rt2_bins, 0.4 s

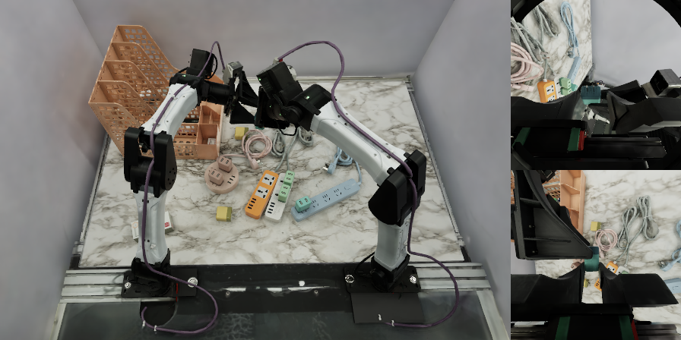R 385 15 234, 64 28 -72, 7 -95 -31, 26. L 421 31 227, -1 -95 -31, 0 -31 95, 64. Camera -180 46 948, 50 -1 -87, -2 -100 0

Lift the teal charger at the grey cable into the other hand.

0 128 128 128 128 128 128 255 128 127 128 128 128 128 64
